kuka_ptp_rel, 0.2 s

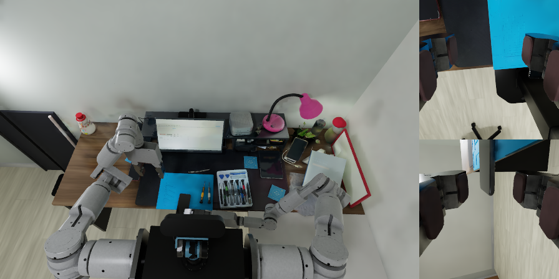R joints -33 66 123 88 -101 -49 63, 287 82 14, 16 95 -28, -6 -27 -96, 68. L joints -150 -89 129 -110 -66 142 -77, 440 270 207, 0 0 -100, -14 -99 0, 96. Camera -104 -39 1334, 57 1 -82, 3 -100 1

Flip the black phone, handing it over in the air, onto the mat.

R: PTP_REL {A1 -0.27, A2 0.70, A3 0.38, A4 -0.46, A5 0.51, A6 0.30, A7 -0.12}
R: GRIP(68.4)
L: GRIP(97.0)
